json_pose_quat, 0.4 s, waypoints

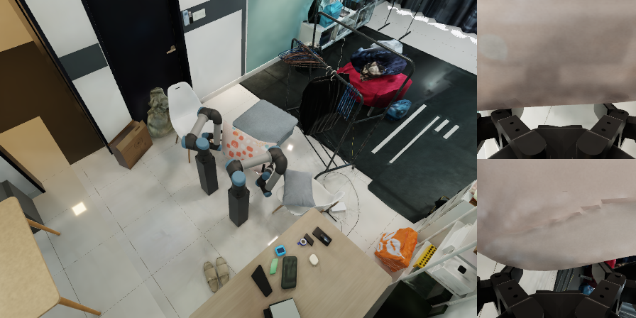R 576 -145 361, 81 38 -45, 38 24 89, 82. L 457 546 313, 82 -8 -57, -56 -35 -75, 85. Camera -817 -1176 2728, 39 45 -80, 75 -66 0
{"right": {"position": [0.576, -0.145, 0.361], "rotation": [0.292, 0.437, 0.730, 0.436], "gripper": 0.082}, "left": {"position": [0.457, 0.546, 0.313], "rotation": [0.236, -0.717, 0.521, -0.398], "gripper": 0.085}}

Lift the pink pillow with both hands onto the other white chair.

{"right": {"position": [0.574, -0.145, 0.377], "rotation": [0.257, 0.460, 0.742, 0.414]}, "left": {"position": [0.468, 0.541, 0.340], "rotation": [0.204, -0.724, 0.545, -0.369]}}
